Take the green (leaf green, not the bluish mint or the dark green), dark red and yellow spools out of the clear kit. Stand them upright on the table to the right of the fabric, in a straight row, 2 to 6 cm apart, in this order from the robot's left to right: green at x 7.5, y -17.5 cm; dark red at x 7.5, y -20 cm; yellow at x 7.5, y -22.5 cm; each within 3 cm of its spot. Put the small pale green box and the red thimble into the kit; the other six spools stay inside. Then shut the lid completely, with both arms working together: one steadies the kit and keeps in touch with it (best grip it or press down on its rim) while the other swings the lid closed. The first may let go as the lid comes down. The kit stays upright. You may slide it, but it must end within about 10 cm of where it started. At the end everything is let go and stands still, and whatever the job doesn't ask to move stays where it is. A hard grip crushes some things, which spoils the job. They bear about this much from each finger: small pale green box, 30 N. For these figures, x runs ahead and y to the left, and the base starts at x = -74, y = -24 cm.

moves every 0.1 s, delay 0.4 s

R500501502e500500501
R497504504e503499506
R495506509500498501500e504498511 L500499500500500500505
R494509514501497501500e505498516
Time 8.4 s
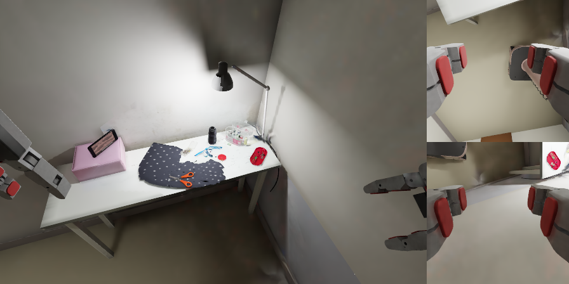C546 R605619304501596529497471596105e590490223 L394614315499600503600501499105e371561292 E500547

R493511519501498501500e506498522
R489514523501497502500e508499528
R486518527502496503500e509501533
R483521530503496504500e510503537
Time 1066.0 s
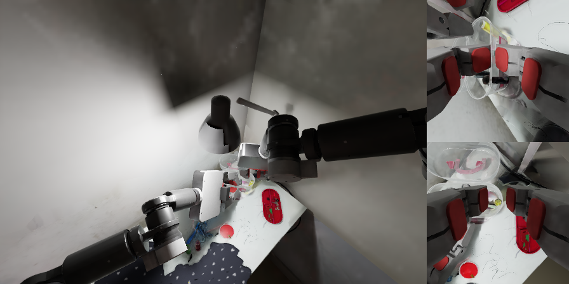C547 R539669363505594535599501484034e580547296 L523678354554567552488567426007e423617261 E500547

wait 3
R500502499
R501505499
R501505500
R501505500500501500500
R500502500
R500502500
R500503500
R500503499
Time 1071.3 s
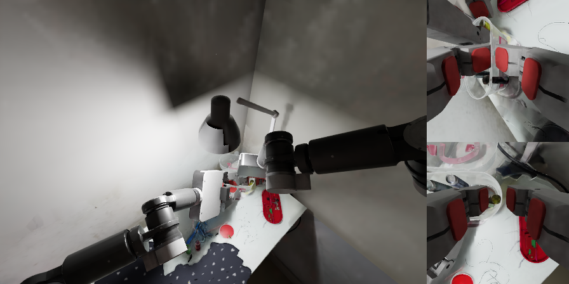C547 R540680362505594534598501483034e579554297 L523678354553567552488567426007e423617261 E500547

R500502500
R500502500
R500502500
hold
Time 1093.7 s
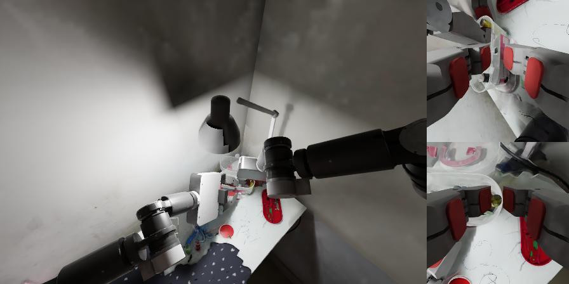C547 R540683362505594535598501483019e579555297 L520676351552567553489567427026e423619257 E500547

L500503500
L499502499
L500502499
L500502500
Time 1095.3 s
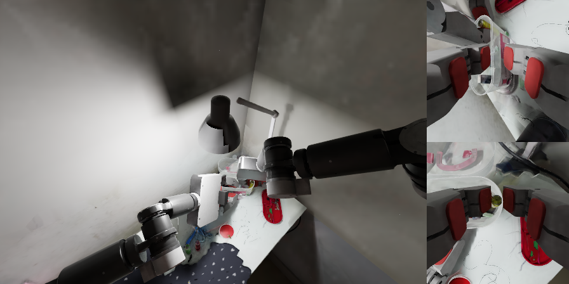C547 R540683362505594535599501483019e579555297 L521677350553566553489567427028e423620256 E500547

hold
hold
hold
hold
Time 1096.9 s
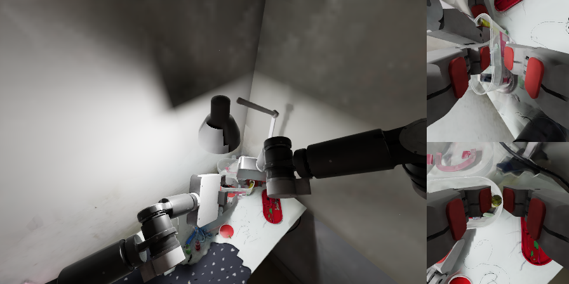C547 R540683362505594534599501483019e579555297 L520678350552567553489567427029e423620256 E500547

L495494499
L495492499
L495491498
L497491498
L499492498
L500495499
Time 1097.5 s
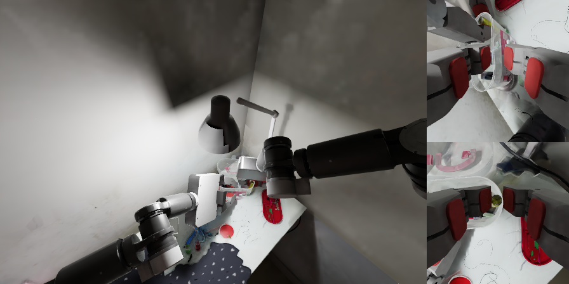C547 R539683362505594534599501483019e579555297 L519677350552567553489567426026e422620256 E500547

L500498500500500500505
L500500500500500500505e502501496
Le502501496
L500500499500500500487
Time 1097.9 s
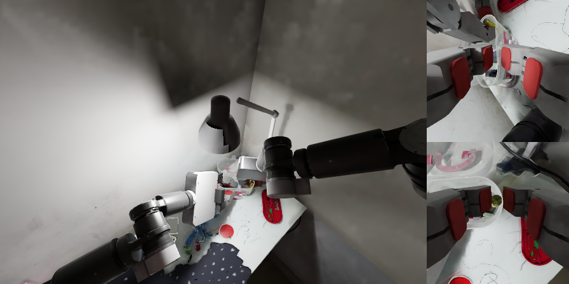C547 R539683362505594534599501483019e579555297 L518673349552567553489567426021e421620256 E500547

L500500500501500500484
hold
L500501499500500500505
L500499500500500500506
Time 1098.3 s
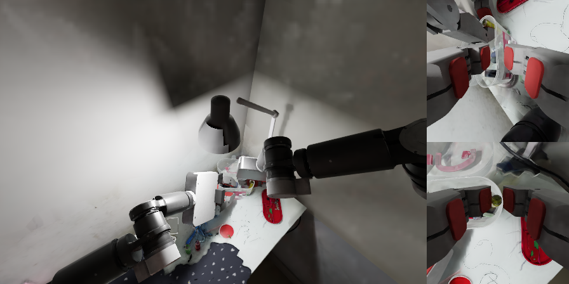C547 R539683362505594534599501483019e579555297 L518673349552567553489567426021e422620255 E500547

L500500500500500500505
hold
hold
L501501500500500500505
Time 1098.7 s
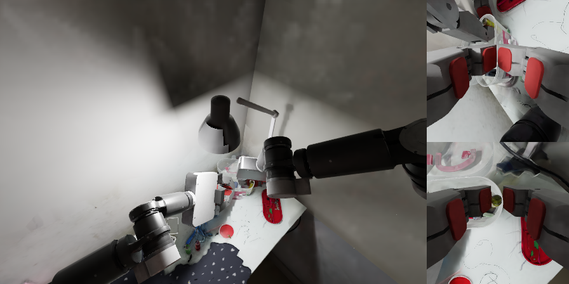C547 R539683362505594534599501483019e579555297 L517673349552567553488567427008e422620255 E500547

L502503500
L501502500
L501503500
L502504500
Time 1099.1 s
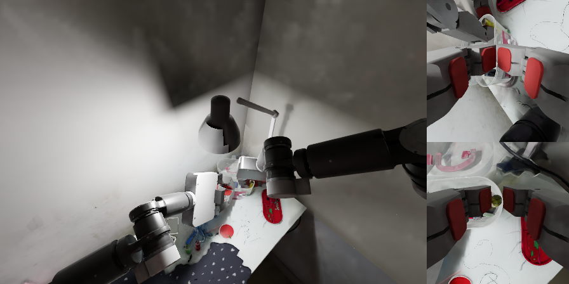C547 R539683362505594534599501483019e579555297 L518673349552567553489567427008e422621255 E500547

L502503500
L501503500
L501503499
L501503499
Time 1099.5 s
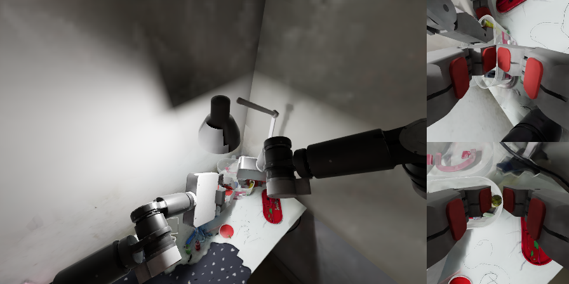C547 R539683362505594534599501483019e579555297 L518674349552567553488567427008e422620255 E500547

L501502500
L501502500
L501503500
L501503500
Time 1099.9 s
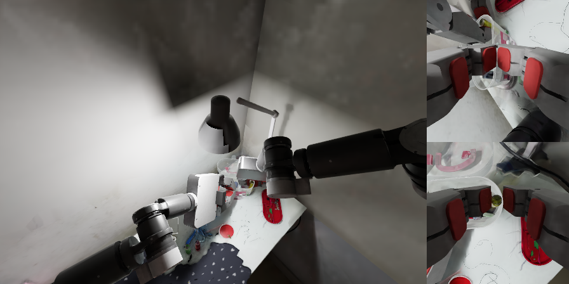C547 R539683362505594534599501483019e579555297 L519675349552567553488567427008e422620255 E500547

L500502500
L500503500
L500503500
L500502499
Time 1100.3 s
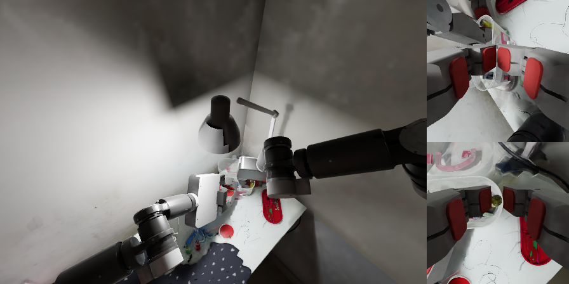C547 R540683362505594534599501483019e579555297 L520675349552566554488568427008e423620254 E500547

L501503499
L501503500
L500502499
hold
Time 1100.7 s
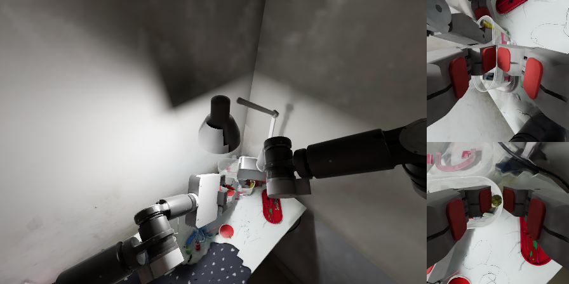C547 R540683362505594534599501483019e579555297 L520676350553566554489568428008e423620254 E500547

hold
hold
hold
hold
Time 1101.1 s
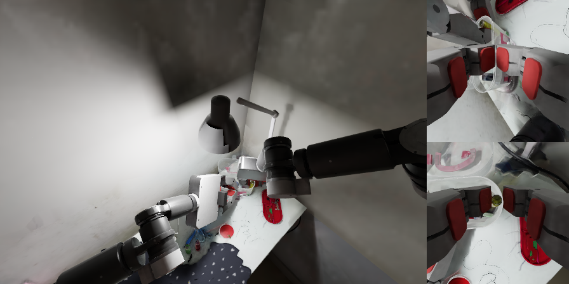C547 R540683362505594534599501483019e579555297 L520676350553566554489568428008e423620254 E500547

R501500500 L500501500
L500502500
L500503499
R501500499 L499503499
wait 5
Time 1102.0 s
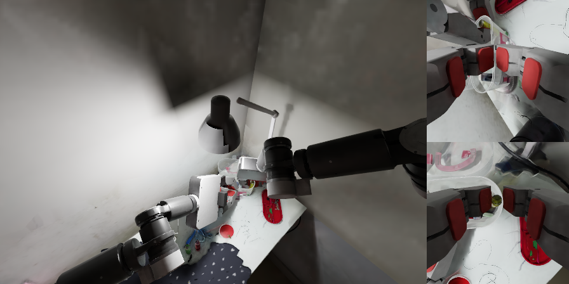C547 R540683362505594535599501483019e579555297 L520677349553566554489568428008e423621254 E500547

hold
hold
R501500500
hold
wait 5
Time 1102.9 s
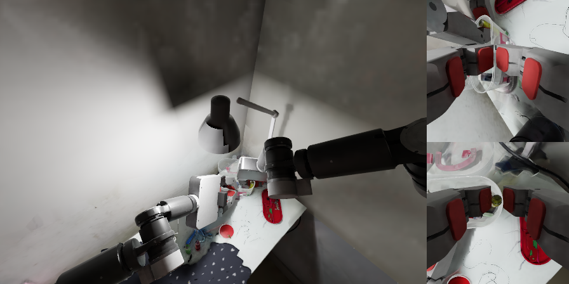C547 R540683361505594534599501483019e579555297 L520677349553566554489568428008e423621254 E500547

hold
hold
R501500500500500500506
R502500500500500500506
hold
R501500499
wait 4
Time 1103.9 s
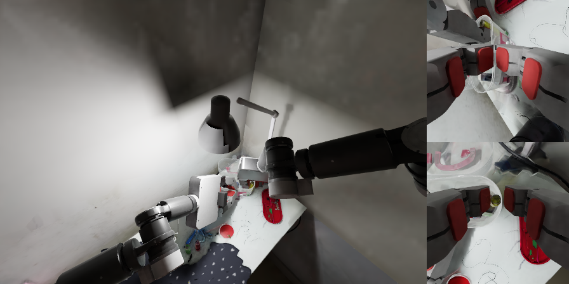C547 R540683361505594534599501483025e579555297 L520677349553566554489568428008e423621254 E500547

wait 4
R501500500
hold
R501500500
R502500500
hold
R501499500
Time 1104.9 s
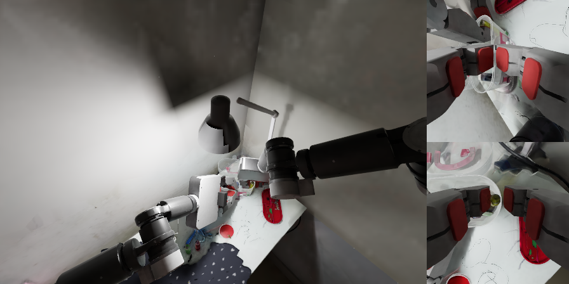C547 R540683361504594534599502483025e580555297 L520677349553566554489568428008e423621254 E500547

R500498500
hold
R500498500
R501497500
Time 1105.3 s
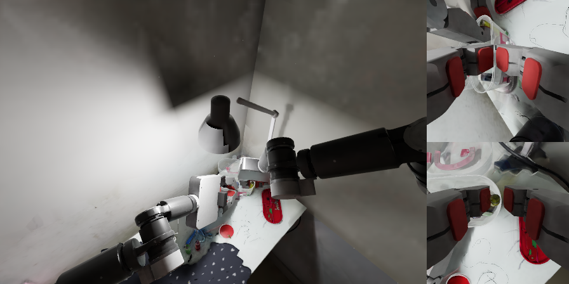C547 R540683361504594534599502483025e580554297 L520677349553566554489568428008e423621254 E500547

R501498500
R501498500
R501498500
R500498500
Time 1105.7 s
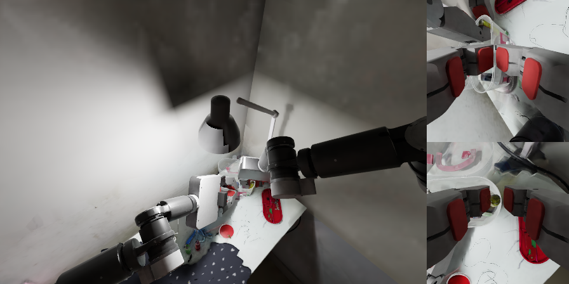C547 R540682361504594535599502483025e580554297 L520677349553566554489568428008e423621254 E500547

hold
hold
hold
hold
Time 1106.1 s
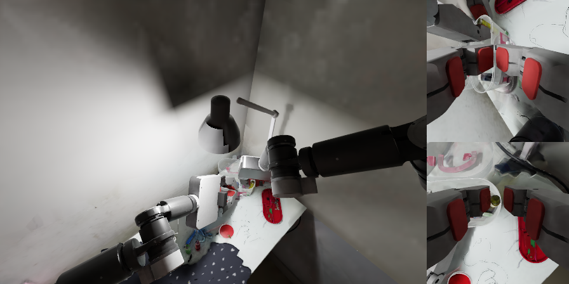C547 R541681361504594535599502483025e580553297 L520677349553566554489568428008e423621254 E500547

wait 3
R501499500
R501498500
R500497500
R500497500
R501497500
R501497500
R500497500
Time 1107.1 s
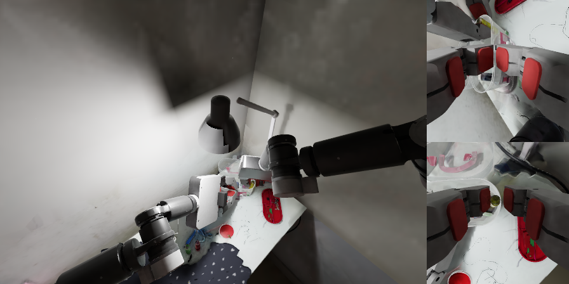C547 R541680361504594535599502484025e581553297 L520677349553566554489568428008e423621254 E500547

R500497500
R501497500
hold
hold
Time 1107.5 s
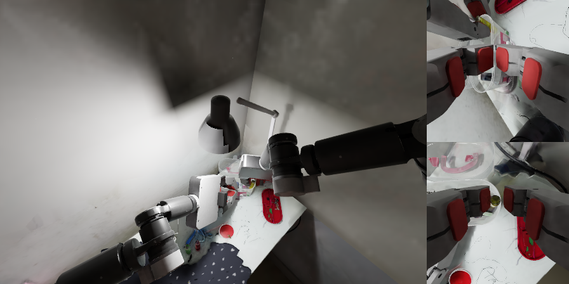C547 R541679361504594534599502484025e581552297 L520677349553566554489568428008e423621254 E500547

hold
hold
hold
hold
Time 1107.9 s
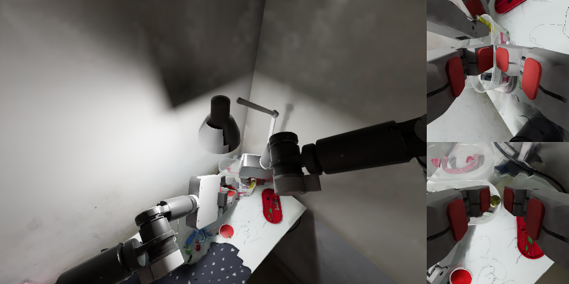C547 R541678361504594534599502484025e581551297 L520677349553566554489568428008e423621254 E500547

hold
R500499500
R500498500
R500498500
R500498500
R501497500
R500497500
R500497500
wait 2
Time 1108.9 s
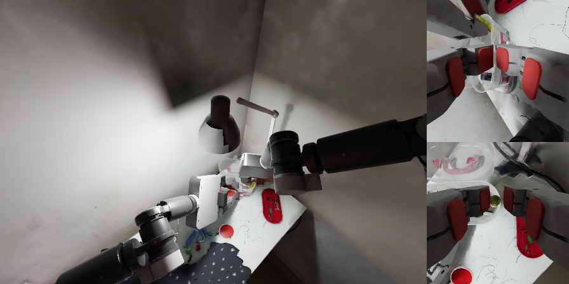C547 R541678361504594534599502483025e582550297 L520677349553566554489568428008e423621254 E500547

hold
hold
hold
hold
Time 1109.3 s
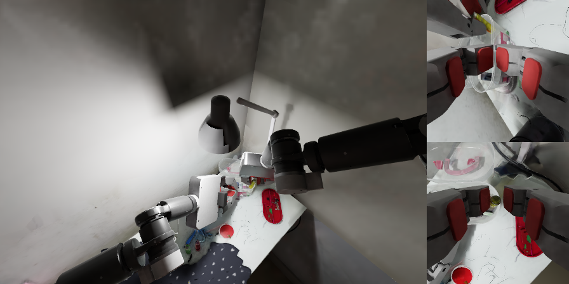C547 R541677361504594534599502483025e582550297 L520677349553566554489568428008e423621254 E500547

hold
hold
R500498500
R500497500
R500498500
R500498500
hold
R500499500
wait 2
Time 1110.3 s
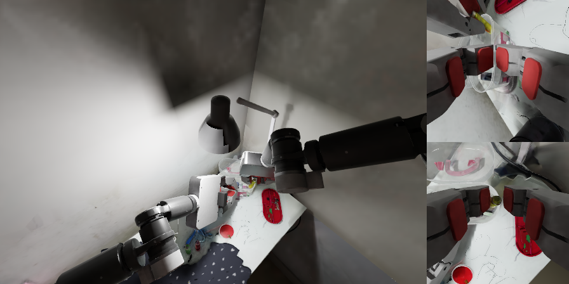C547 R541676361504594534599502483025e582549297 L520677349553566554489568428008e423621254 E500547

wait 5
R500499500
R500498500
R500498500
hold
R501499500
R501498500
hold
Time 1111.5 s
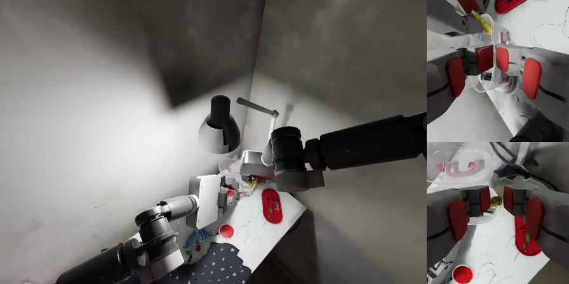C547 R541675361504594535599502483025e582548297 L520677349553566554489568428008e423621254 E500547

hold
hold
hold
hold
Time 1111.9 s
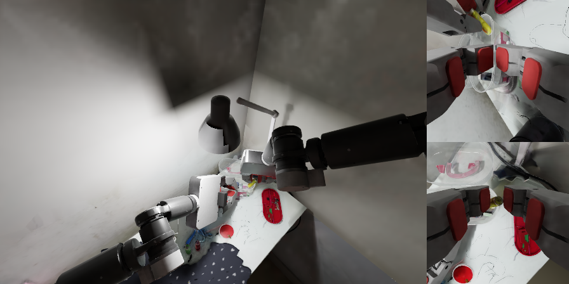C547 R542674361504594535599502483025e582548297 L520677349553566554489568428008e423621254 E500547

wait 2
R500500500500500500495
R499500500500500500495
R499499500
R498499500
R498499500
R498499501
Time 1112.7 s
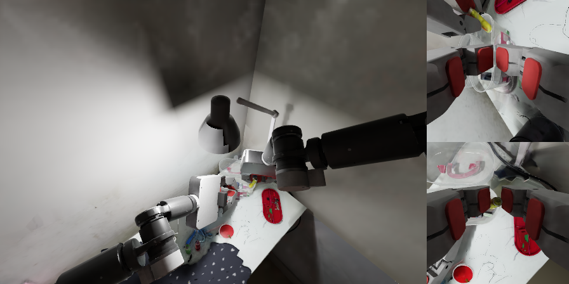C547 R542674361504594535599502483019e583548297 L520677349553566554489568428008e423621254 E500547

R498499500
hold
R499499500
hold
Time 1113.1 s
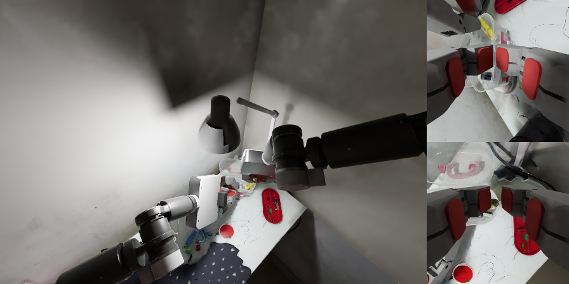C547 R542674361504594535598502483019e582548297 L520677349553566554489568428008e423621254 E500547

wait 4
R500501500
hold
R500501500
R500502501
R500502500
R500502500
hold
R500502500
hold
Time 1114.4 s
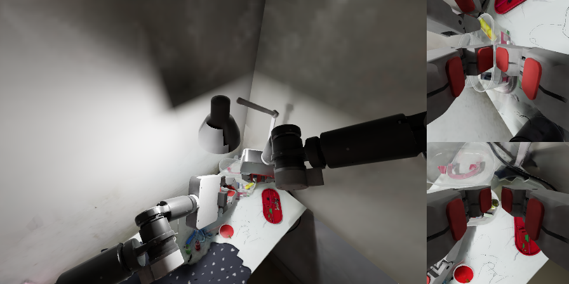C547 R542674361504594534598502483019e582548297 L520677349553566554489568428008e423621254 E500547

hold
hold
hold
hold
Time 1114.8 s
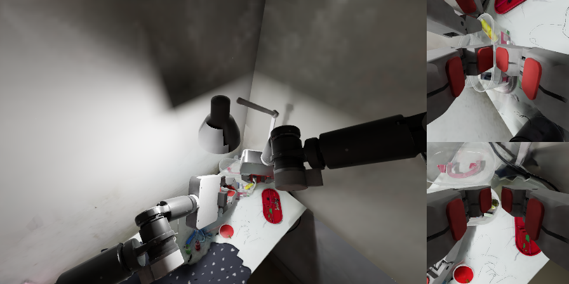C547 R541675361504594534598502483019e582549297 L520677349553566554489568428008e423621254 E500547

R501501500
R500502500
R500502500
R500502500
hold
R500501500
R500502500
hold
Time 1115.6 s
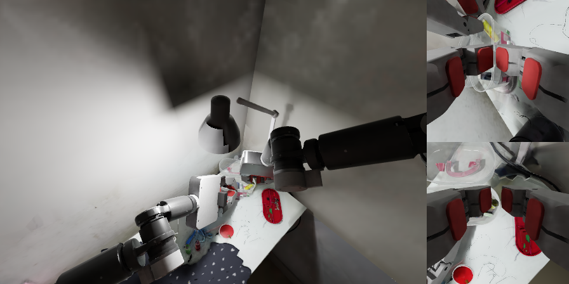C547 R541676361504594534598502483019e582549297 L520677349553566554489568428008e423621254 E500547

hold
hold
hold
hold
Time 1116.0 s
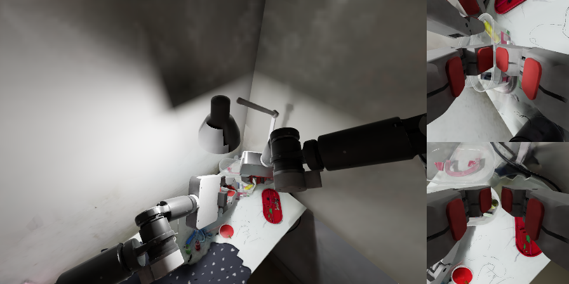C547 R541676361504594534599502483019e582550297 L520677349553566554489568428008e423621254 E500547

R500501500
hold
R500501500
R500502500
hold
hold
R500501500
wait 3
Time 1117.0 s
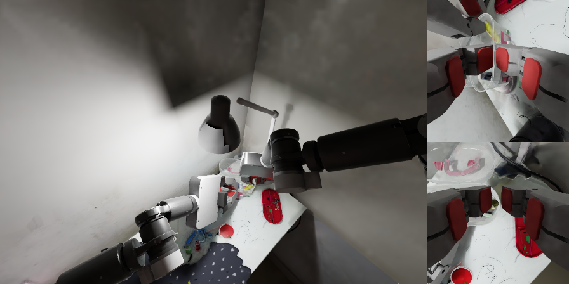C547 R541677361504594534599502483019e582550297 L520677349553566554489568428008e423621254 E500547

hold
R500501500500500500516
R500500500500500500516
R500500500500500500507
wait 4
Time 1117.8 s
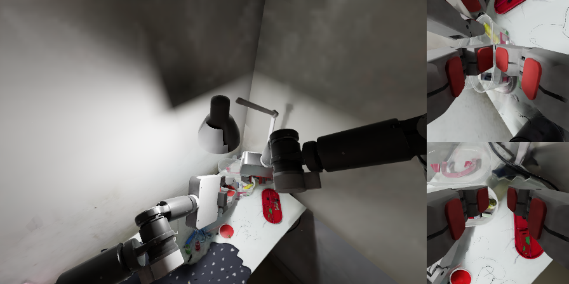C547 R542677362505594535598501483032e581550297 L520677349553566554489568428008e423621254 E500547

hold
R499500499
R498500499
R498500500
R498500501
R497501500
R497501499
R498500499
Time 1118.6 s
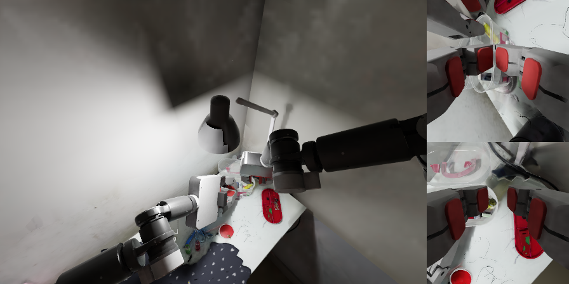C547 R542677362505594535598501482033e581550297 L520677349553566554489568428008e423621254 E500547

R499500499
R499501498
R498501498
R499501498
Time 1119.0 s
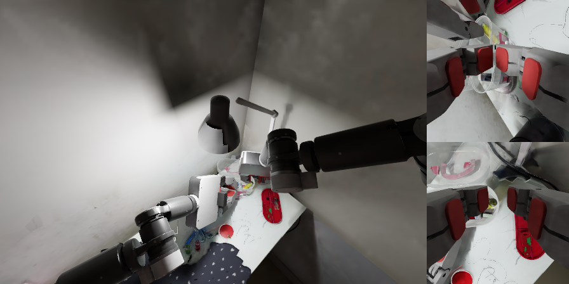C547 R541677362505593535598501482033e580551297 L520677349553566554489568428008e423621254 E500547

R499502498
R499502498
hold
R499501499
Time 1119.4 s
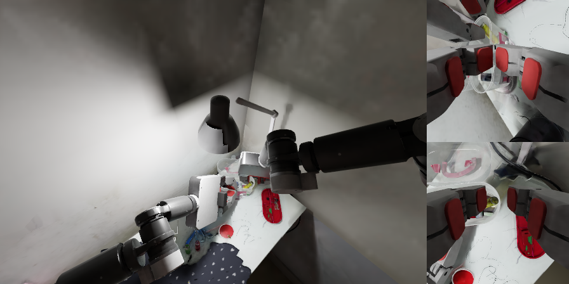C547 R540677361505594535598501482036e580551297 L520677349553566554489568428008e423621254 E500547

R499502499
hold
hold
hold
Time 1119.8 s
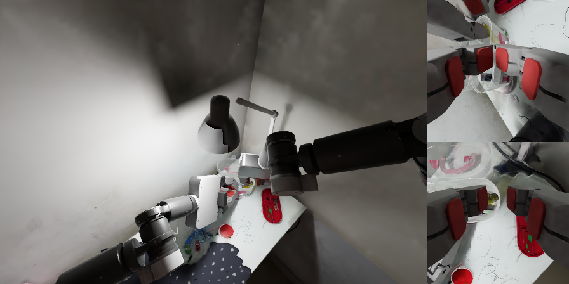C547 R540678360505594534598501482035e580551297 L520677349553566554489568428008e423621254 E500547

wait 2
R499502500
R498503501
R499502500
R499502500
R499502501
